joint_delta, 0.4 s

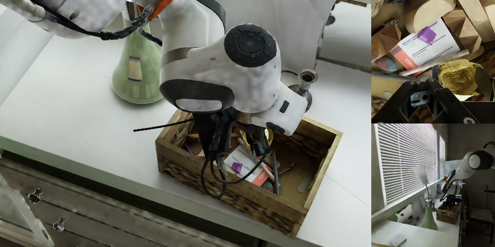R joints -7 28 -22 -116 35 150 -18, 575 -296 70, 24 3 -97, 58 80 16, 53. Camera 78 -532 879, 45 36 -82, 63 -77 0

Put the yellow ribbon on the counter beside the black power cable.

R426471480620452339354459
